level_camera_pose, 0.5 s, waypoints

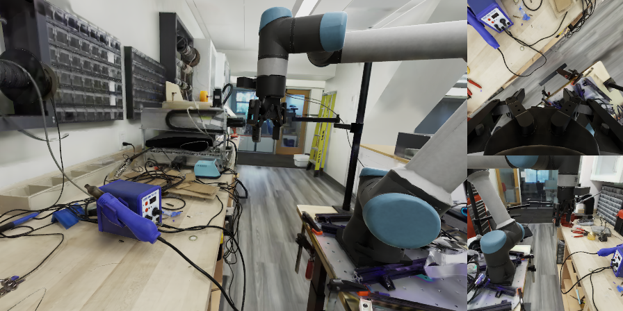R 93 65 569, 2 100 1, 69 -2 73, 85. Camera 375, 1 20 98, 100 -6 0
R523516392502600501569498573085

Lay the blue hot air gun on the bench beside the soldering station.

R480535390478597511547501588085
